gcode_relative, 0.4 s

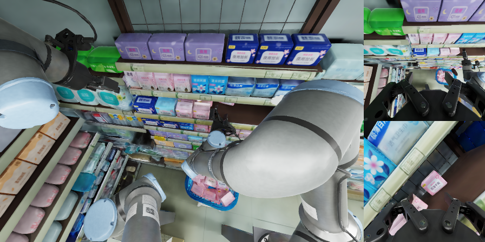R 618 -62 67, 100 -9 0, -6 -68 -73, 87. L 375 360 427, 47 -1 -88, -1 -100 0, 88. Camera 73 -4 764, 52 19 -83, 20 -98 -10

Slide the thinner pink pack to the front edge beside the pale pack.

T1 G91 G1 X11.9 Y-15.7 Z0.2 A-0.1 B0.1 C-1.2 S87.2
